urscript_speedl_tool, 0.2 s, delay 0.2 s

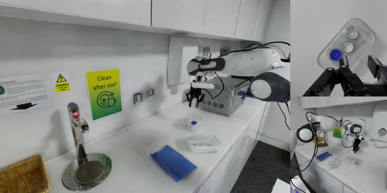R 341 382 917, -7 99 -12, -100 -7 1, 41. Camera 539, 0 32 95, 100 0 0

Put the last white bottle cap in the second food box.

speedl(in_tool([-0.001, -0.004, 0.000, 0.01, 0.01, 0.03]), a=5)
rq_move(79)
